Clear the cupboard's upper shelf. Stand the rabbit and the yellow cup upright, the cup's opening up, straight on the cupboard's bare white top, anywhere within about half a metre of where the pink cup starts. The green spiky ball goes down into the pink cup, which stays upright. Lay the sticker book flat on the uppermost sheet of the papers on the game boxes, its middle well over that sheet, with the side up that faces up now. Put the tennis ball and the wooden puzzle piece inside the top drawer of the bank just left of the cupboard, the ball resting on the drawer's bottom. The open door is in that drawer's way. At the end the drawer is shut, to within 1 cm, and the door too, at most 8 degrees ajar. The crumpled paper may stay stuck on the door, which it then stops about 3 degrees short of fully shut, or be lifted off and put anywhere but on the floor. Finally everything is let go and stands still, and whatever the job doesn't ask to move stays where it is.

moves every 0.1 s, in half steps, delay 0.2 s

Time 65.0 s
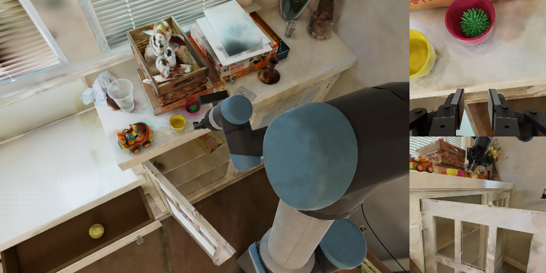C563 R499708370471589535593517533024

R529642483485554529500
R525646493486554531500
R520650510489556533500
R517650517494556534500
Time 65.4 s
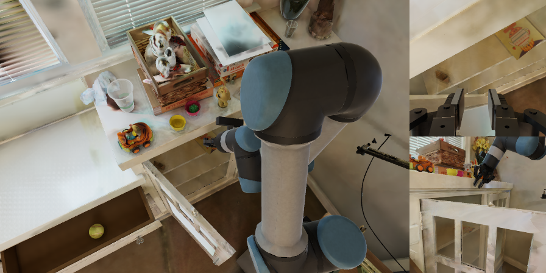C563 R506732364466587536593536502024

R515648532501556538500
R514646536507554541500
R514644542513550546500
R515642543517550550500
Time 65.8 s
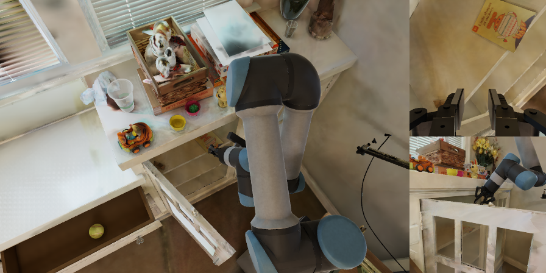C563 R509758368461579547578556471024

R520638544523546552500
R521634543527542554500
R519616536527532548500
R517602529527526542500
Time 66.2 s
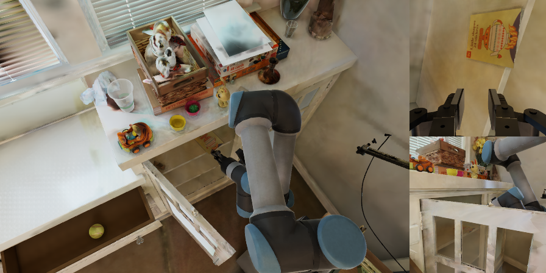C563 R512784376457558569545580460024

R514576520519516530500
R507562517513510519500
R502532510505502507500
R500516503
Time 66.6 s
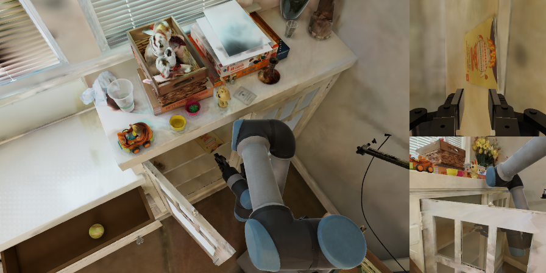C563 R514801382457536583518593469024

hold
hold
hold
hold
